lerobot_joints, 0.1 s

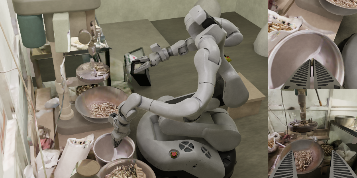R joints -129 4 7 -164 4 -18 5, 335 -260 358, 92 -1 -38, -1 -100 1, 119. L joints 21 59 43 -107 -19 63 -46, 495 240 139, 18 -26 -95, -82 -57 0, 7. Camera 532 1568 1433, -9 -82 -56, -99 11 0
{"right_j1.pos": -128.7, "right_j2.pos": 4.0, "right_j3.pos": 7.3, "right_j4.pos": -164.3, "right_j5.pos": 4.1, "right_j6.pos": -17.7, "right_j7.pos": 5.5, "right_grip.pos": 99, "left_j1.pos": 20.8, "left_j2.pos": 58.9, "left_j3.pos": 43.3, "left_j4.pos": -106.9, "left_j5.pos": -18.7, "left_j6.pos": 62.6, "left_j7.pos": -45.6, "left_grip.pos": 6}

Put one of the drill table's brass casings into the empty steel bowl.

{"right_j1.pos": -128.7, "right_j2.pos": 4.0, "right_j3.pos": 7.3, "right_j4.pos": -164.3, "right_j5.pos": 4.1, "right_j6.pos": -17.7, "right_j7.pos": 5.5, "right_grip.pos": 99, "left_j1.pos": 22.0, "left_j2.pos": 54.5, "left_j3.pos": 46.5, "left_j4.pos": -96.5, "left_j5.pos": -16.1, "left_j6.pos": 54.5, "left_j7.pos": -43.7, "left_grip.pos": 3}
